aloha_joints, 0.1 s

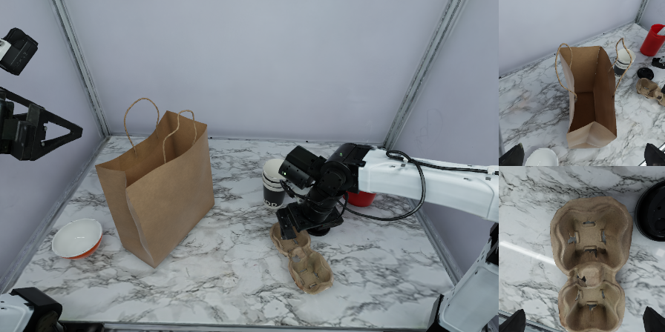R joints 53 96 78 -61 2 31, 216 -131 133, 15 12 -98, 37 -93 -5, 93. L joints -25 59 108 -83 5 3, 169 300 447, 72 -43 -54, -51 -86 0, 94. Camera -180 11 682, 75 -2 -66, 1 -100 4
[-0.437, 1.023, 1.890, -1.452, 0.091, 0.047, 1.00, 0.917, 1.683, 1.363, -1.069, 0.043, 0.541, 0.99]

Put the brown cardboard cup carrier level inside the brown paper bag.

[-0.437, 1.023, 1.890, -1.452, 0.091, 0.047, 1.00, 0.892, 1.763, 1.398, -1.151, 0.033, 0.517, 1.00]
